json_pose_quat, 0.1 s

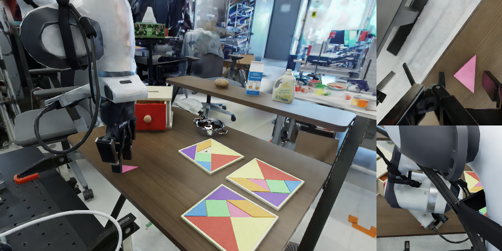R 446 60 24, -2 0 -100, 79 61 -1, 53. Camera 249 -348 318, 65 64 -41, 71 -70 4
{"arm": {"position": [0.446, 0.060, 0.024], "rotation": [0.007, -0.441, -0.897, 0.004], "gripper": 0.053}}

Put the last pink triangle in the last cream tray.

{"arm": {"position": [0.449, 0.060, 0.014], "rotation": [0.002, -0.440, -0.898, 0.002], "gripper": 0.054}}
